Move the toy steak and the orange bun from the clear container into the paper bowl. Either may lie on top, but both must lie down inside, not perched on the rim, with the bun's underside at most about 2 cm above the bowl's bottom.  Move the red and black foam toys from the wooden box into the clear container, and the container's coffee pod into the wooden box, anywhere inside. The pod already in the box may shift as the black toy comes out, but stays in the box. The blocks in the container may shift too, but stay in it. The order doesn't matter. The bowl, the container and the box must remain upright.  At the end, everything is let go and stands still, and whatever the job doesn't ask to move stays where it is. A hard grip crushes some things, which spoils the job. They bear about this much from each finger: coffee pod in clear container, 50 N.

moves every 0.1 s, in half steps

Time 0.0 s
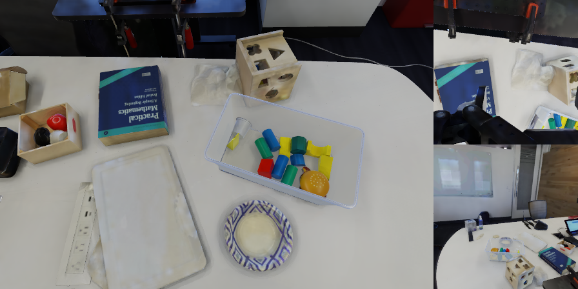C564 R438533402523597511597476507087e441450512

R493508493501504501477
R488514484501508501477
R472530466501516504479
R458544449502524506490
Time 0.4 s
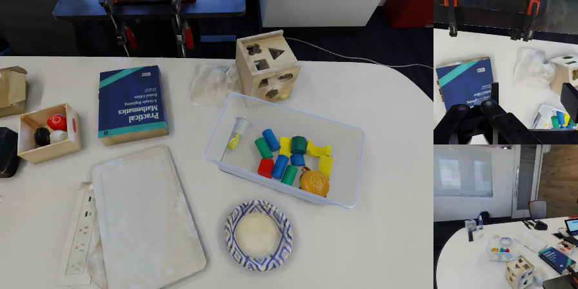C564 R437535400523597509597477504064e441449509

R447556440504528507500
R440560435506530510500
R439562434506532510500
R436558431506532510500
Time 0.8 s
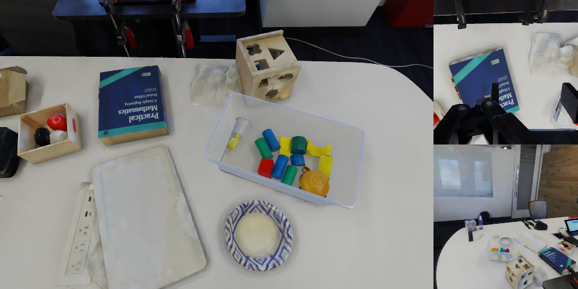C564 R431544392521598507597480490064e442443499

R435556429506532510500
R434552428506532510500
R434552425506532510500
R434554425506532510500
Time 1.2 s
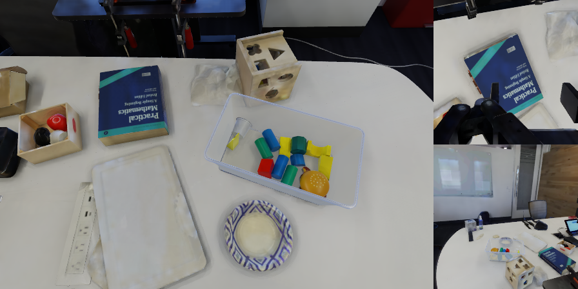C564 R423552383517598506596485475064e441438485

R435554424505532509500
R437556425505532509500
R438556424504534507500
R440556423502534506500
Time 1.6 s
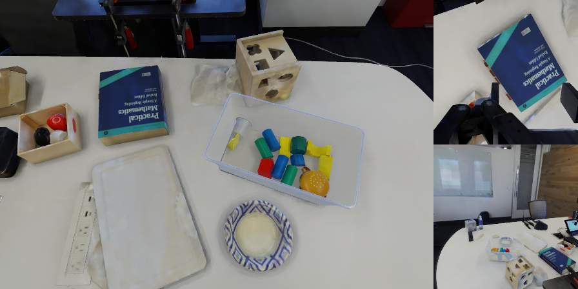C564 R415560374513599505592490461064e439436470

R441556421502534506500
R441556421502534506500
R441556421501534507500
R441558421501534507500
